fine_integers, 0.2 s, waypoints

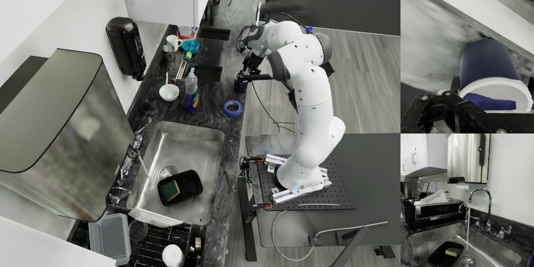R 166 -601 92, 29 9 -95, -30 95 0, 83. Camera 469 470 1081, -1 -56 -83, -100 2 0
16606,-60117,9180,-4268,28024,661,8277

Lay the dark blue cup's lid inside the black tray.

16520,-59908,9458,-4236,28018,663,4306
